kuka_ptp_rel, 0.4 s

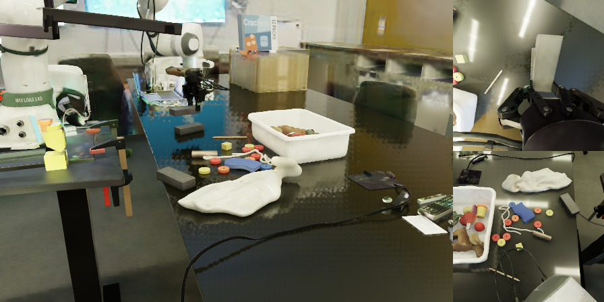R joints 27 52 12 -88 -15 138 22, 556 415 102, -1 -2 -100, -39 92 -1, 50. Camera 195 -1127 463, 30 90 -33, 95 -31 0

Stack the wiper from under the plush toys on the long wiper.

PTP_REL {A1 0.24, A2 2.56, A3 -0.63, A4 0.78, A5 0.05, A6 2.68, A7 1.41}
GRIP(10.6)
